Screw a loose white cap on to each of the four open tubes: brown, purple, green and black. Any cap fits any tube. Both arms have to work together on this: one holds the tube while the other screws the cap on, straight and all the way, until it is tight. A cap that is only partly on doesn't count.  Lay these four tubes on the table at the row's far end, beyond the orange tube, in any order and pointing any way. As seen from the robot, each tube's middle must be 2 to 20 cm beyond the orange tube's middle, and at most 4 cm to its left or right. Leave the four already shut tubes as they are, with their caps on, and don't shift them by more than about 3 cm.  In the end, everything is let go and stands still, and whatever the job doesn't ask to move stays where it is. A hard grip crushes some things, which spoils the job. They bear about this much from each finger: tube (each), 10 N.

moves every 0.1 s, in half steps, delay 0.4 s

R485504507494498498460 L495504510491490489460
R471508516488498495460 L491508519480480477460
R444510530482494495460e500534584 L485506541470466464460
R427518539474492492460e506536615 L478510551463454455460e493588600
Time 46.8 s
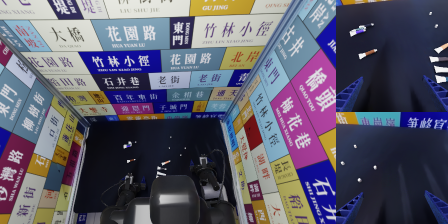C560 R551802326485557581598500518104e567760205 L445804298512557581599498487104e431742179

R423516543475490488465 L478504559463448457464e483586623
R423514541475490490481 L476510554461448461480
R425516539474490492495e487504631 L482510555462442463494
R427518541474490492500e493492634 L478514553460438467500e492540644
R429522541475488490500 L480514553462436471500e480520641
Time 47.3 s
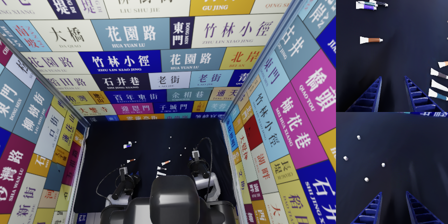C560 R540806331487571569597497522035e566767224 L441808304509575566593469522034e433757195

R425522541472490492500 L474516552461436479500
R425522537472490492500e460458620 L482518551461434481500
R431522537472490492500e464444618 L485520549463432483500e498482622
R439528540473488488500 L485524547463430489500e488470611
R431530537473490490500 L477528545462430495500
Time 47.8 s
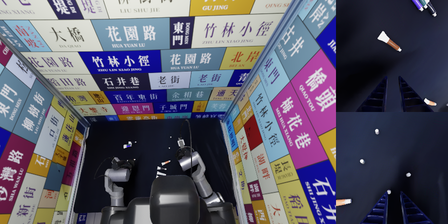C560 R521811341488587548595496531023e557766256 L435812317505593537550465579021e432769231

R450526525478492494500 L490524531472448498500
R483514509488498497500e491458541 L497512510486478499500e500484534
R502506500e518482523 Le495496508
R510500505e517492511 Le496500500
R492510505496496498500 L498506504492486501500
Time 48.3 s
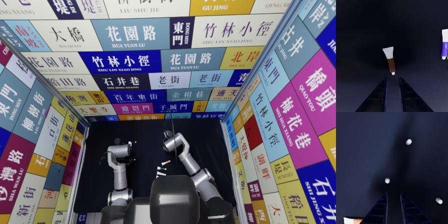C560 R503818350490596526591498540023e544752282 L430818328501600509491492599021e433765260

R491510507 L498506504492486501500
R496504500
hold
hold
hold
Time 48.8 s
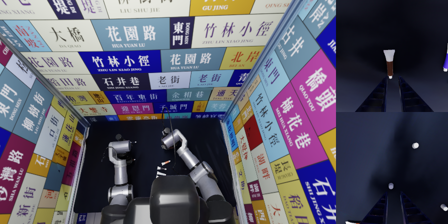C560 R500820352491598520591500542023e542745289 L429821329500600500476500597021e434762266

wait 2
R500504498 L502506500
R500508496 L502510498
R500510496498500500500 L502512496
R498510496e505486512 L504514494e471502486
R498508496498500500500e507484515 L504514494e463500485
R508508501498498496500 L495514492
R502510500 L500514494502502500500
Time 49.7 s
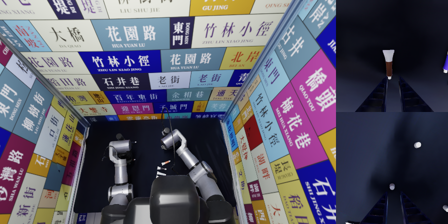C560 R500822351492598519591500542023e541744289 L430821330500600500475501597021e433761266

R498508500 L500514496
R498508498498500498500 L504514496e472496492
R498510500e497482512 L504512498e466492496
R498512502e501484512 L492514495
R511512509 L500512498
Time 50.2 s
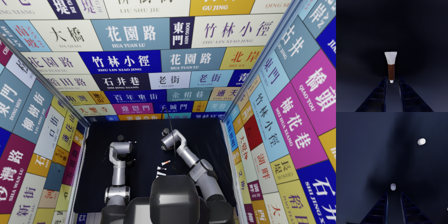C560 R500824350492598517591500542023e541742291 L430824329500600500475500597021e429762264

R506512504 L500512498
R500508502 L500510498e478494498
R498506502 L500510498e474492500
R498506502 L494508498
R500500500 L500500500
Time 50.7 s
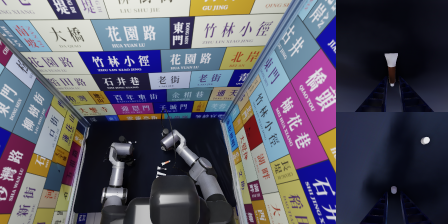C560 R500827350493598516591500542023e540740292 L430827329501600501476500597021e425761263

R500500500 L500500500
hold
hold
L500504500
L500506500
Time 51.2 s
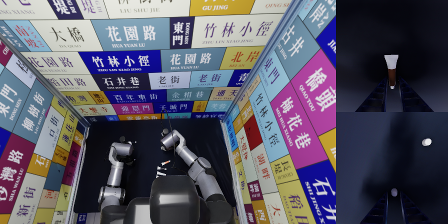C560 R499828351493598516590500543023e539739293 L430828328501600500476500597021e422760263

L500506498
L502506498
L502508498e484494501
L500500500
hold
L500498500
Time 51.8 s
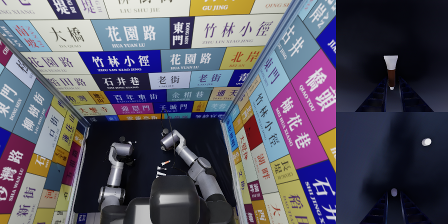C560 R500828351493598516591500543023e539739293 L430829329501600501475500597021e421760263

hold
R500500500500500500484 L500500498
R500500500500500500484
R498500500500500500493 L500500498500498500488
R500500500 L500500498500498500488
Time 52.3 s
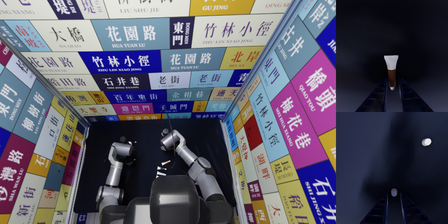C560 R500828351493598516591500543023e539739293 L430829329501600500476500597021e419759263

L500500498500500500495
hold
hold
hold
hold
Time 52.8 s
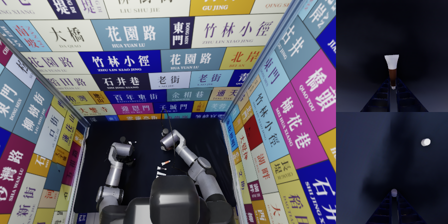C560 R500828351493598516591500542010e539739293 L431829328501600501475500597011e419759263

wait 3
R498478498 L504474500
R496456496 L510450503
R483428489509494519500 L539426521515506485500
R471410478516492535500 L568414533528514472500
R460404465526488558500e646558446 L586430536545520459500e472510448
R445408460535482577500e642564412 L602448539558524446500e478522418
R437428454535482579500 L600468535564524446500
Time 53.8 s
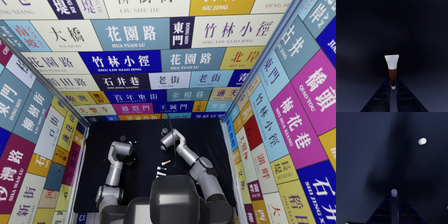C560 R499822350491598516590501543010e544741291 L433822328503600502476499597011e419759262

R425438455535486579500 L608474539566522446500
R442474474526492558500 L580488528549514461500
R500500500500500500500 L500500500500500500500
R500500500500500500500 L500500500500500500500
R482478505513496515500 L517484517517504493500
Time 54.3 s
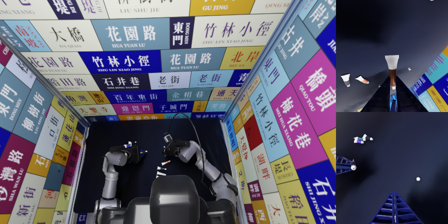C560 R484800341435568534570538560004e573755274 L459806339549577542488458590011e418764248

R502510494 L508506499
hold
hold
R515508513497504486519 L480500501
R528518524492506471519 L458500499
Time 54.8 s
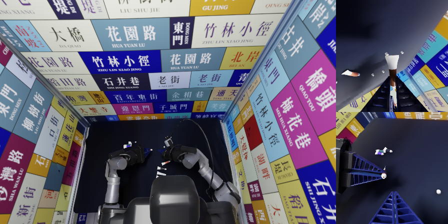C560 R480798338424553537562544565004e576759265 L466805341558565549487448584011e421766242

R527538540487508455510 L426502497
R528564552484512441500 L408504496
R521574552482512437500 L422504497
R517580547480512435500 L446504496
R510564531485508449500 L476502498
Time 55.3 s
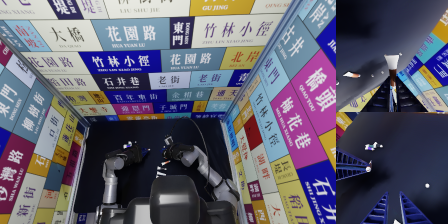C560 R484802341435567536571537560021e572757270 L460804342558564550487447584011e419765242

R509546517490506465500 L492502499
R509526509495504482500
R502504504e489484511
Re503490508
R502498504
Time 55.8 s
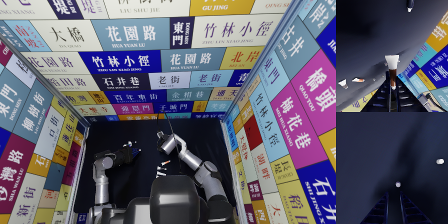C560 R489821352480594528587504549022e548746289 L445805341558565550486448584011e412763242

hold
hold
hold
hold
hold
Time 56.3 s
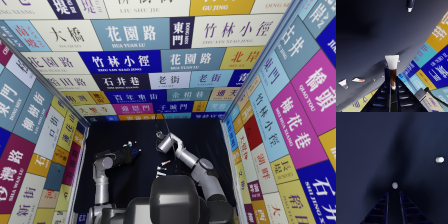C560 R489823352485595527587500549022e543742291 L446805341558565550486448584011e412763242

hold
R502504500
R504510500
R504514500
R502516500
R500514500e497488508
R500512502e497486510
R505512508
R502514504
R498512500
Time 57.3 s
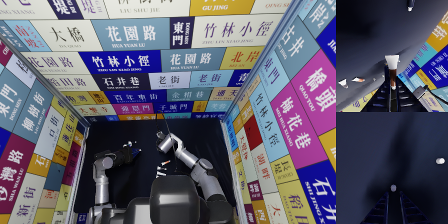C560 R489825353485595527588500548022e542742291 L446805341558565549487448584011e412763242

R500508500
R500504500e498490506
Re500490506
R500500500500500500500
hold
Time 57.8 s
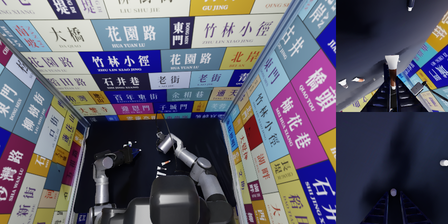C560 R490828354485595527588500548022e541740292 L446805341558565549487448584011e412763242

hold
hold
R504502500
R508504503
R506504500500498500485
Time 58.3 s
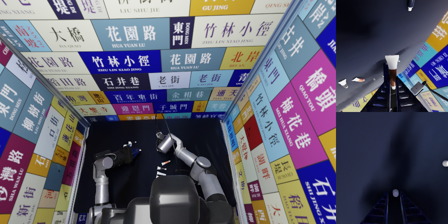C560 R489828353485595527588500548022e541739293 L446805341558565549487448584011e412763242

R504504498500500498485
R500502496500500500493
R500502496
R502504498
hold
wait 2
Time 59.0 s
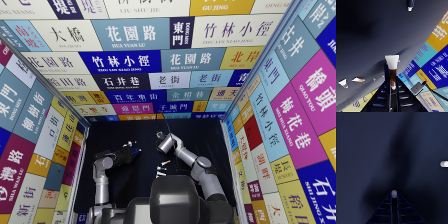C560 R489828354484595528587500548010e542740293 L446805341558565549487448584011e412763242

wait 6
R502482496 L524500502502500498500
R502462494 L548500503504502496500
R493432485509498517500 L580504506506502494500
R488412475516496533500 L600506507509500493500
R485410459526490558500 L586504504507500492500
R473412450533488576504 L556504502504500496500
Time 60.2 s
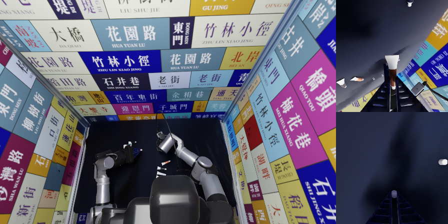C560 R490826353485595527588500548010e546740292 L449805341559564550487447584011e414763242

R470428438531488578500 L524502502e492498495
R456432435531488578500 L506502498e476492496
R461470457522492560500 L494504498
R467506484513496539500 L498504498
R484514497507498519500 L496504500
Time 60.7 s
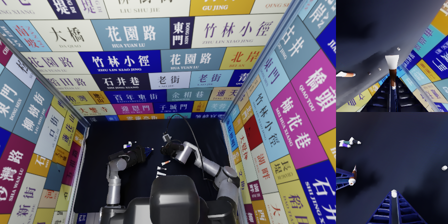C560 R487806347449575541580525555010e575748283 L468805343562558553485443580011e424767241

R502512500 L496504500
L496502500
hold
hold
hold
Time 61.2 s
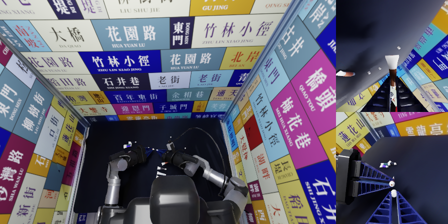C560 R477799339418534547558547567010e586753269 L469805343562557553485442580011e421766240

R494500500500500498500
R488500501
R486496501498502498500
R490500503
R486496503500502500500
R490500505
R490502503498502498500
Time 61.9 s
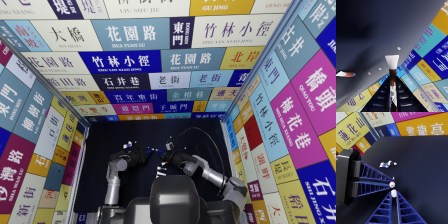C560 R476799339419535547559546567010e585753269 L469805343562558553485443580011e421766240

R490506505
R490502503500502498500
R494504504
R492502501
R496504504
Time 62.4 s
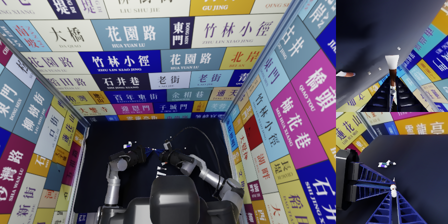C560 R473800340420537548560545566010e581756268 L469805343562558553485443580011e421766240

R496504504
R492504501
R494506502
R496504500
hold
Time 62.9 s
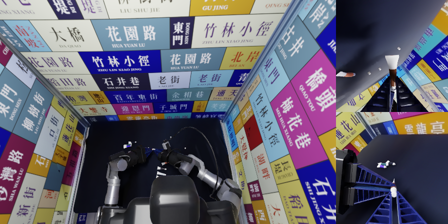C560 R472801341421538548562544566010e578757267 L469805343562558553484443580011e421766240

R500500500
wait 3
R500500500467528514500
R500502502432556525500
R502500500422566531500
R504498500424566531500 L504498500
R504498500424566529500
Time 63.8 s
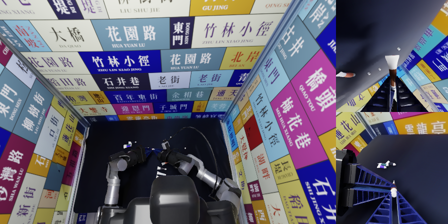C560 R470801341423539550563548561010e575759266 L468805343562558553484443580011e421766240

R502498502457538517500e468500504 Le500500500
R502496502492508505500e525496522 Le500500500
Re529496520 Le500500500
Re521496515 Le500500500
R500500500467528512500
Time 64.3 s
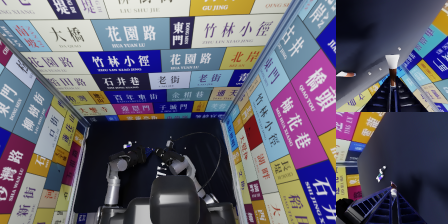C560 R471802341441559556558579478010e551768251 L469805343562558553484443581011e421766240

R500500500467528512500e479498513 Le500500500
R500498500492508503500e519494521 Le500500500
Re529494522 Le500500500
R500500500467528514500
R500502500465528514500e485494519 Le500500500
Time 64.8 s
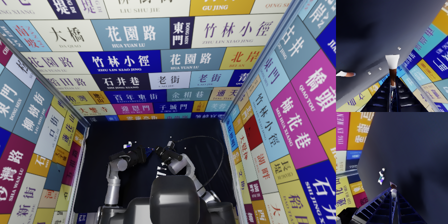C560 R471802341445564554550577460010e552767255 L469805343562558553484443580011e421766240

R500500502490508503500e516492525 Le500500500
Re527492522 Le500500500
R502502500467528512500
R502502500467528512500e491492521 Le500500500
R500498502492508503500e518490525 Le500500500
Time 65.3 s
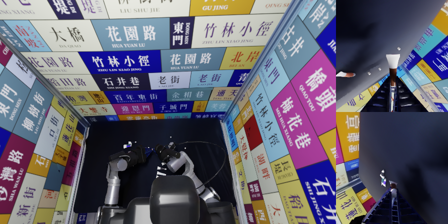C560 R471802341447569550538572441010e552766259 L469805343562558553484443580011e421766240

R502500502467528512500
R502500502467528512500e492490524 Le500500500
R500500502457536515500
R502502502467528512500e498488526 Le500500500
R500500502457536517500e496486528
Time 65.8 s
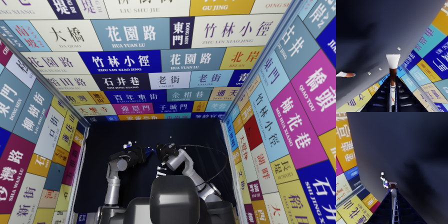C560 R471802341450575544522560423010e553764264 L469805343562558553484443580011e421766240

R502502500467528512500e500488524 Le500500500
R500500502457536515500
R500500500465530512500
R502500502490508503500e505494510
Re512498507
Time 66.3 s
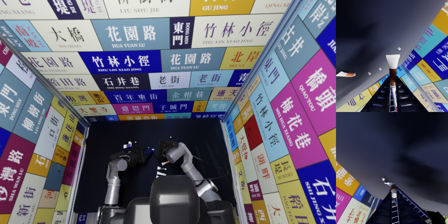C560 R471802340451581531490530405010e549761269 L469805343562558553485443581011e421766240

hold
hold
hold
R500500500488512503500
R500500500475522508500
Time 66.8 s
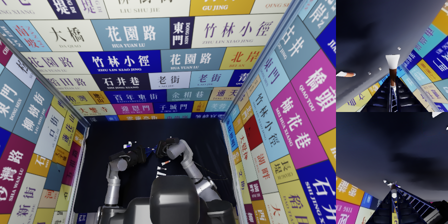C560 R471802340449583523474511404010e547760272 L469805343562558553485443580011e421766240

R500500500471524512500
R500500500471524512500e517488521
R500500500471524510500e524486526
R500500500473522508500
R500500500471524510500
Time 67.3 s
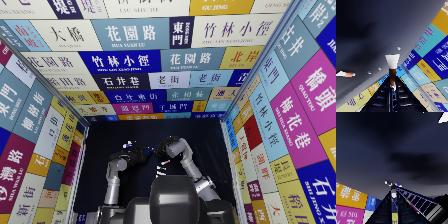C560 R471802340448584519464499407010e546759273 L469805343562558553484443580011e421766240

R500500498471524512500
R500500500471524512500e517490515
R500500500469524512500e525488520
R500500500471522508500
R500500500471524510500
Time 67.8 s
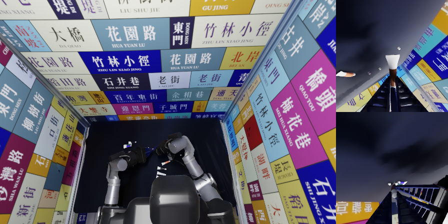C560 R470802340443582509445471422010e548757277 L469805343562558553484443580011e421766240

R500498500471524512500
R500498500471524512500e519494509
R500500500471524512500e525494510
R500500500473522508500
R500500500471524510500
